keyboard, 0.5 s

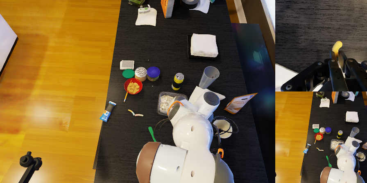R 300 1032 326, -1 100 1, -100 -1 3, 11. Camera 1137, 0 89 45, 100 0 0

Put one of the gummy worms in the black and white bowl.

> d58 r2 s7 x11
